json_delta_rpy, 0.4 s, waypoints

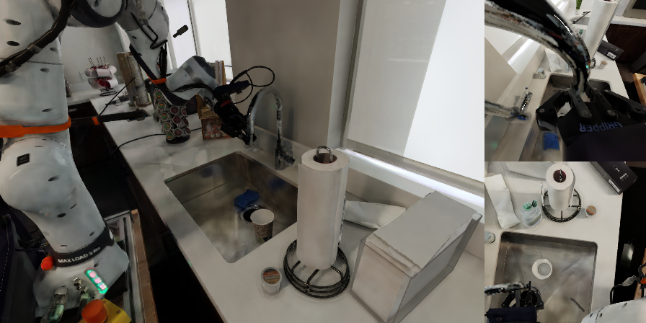R 524 115 230, 24 -77 -59, -95 -31 2, 29. Camera 197 -554 564, 35 80 -49, 89 -44 -9

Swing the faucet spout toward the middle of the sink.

{"arm": {"position": {"x": -20.1, "y": 45.4, "z": 7.4}, "rotation": {"roll": -1.1, "pitch": -0.9, "yaw": -15.2}, "grip": 0.20}}
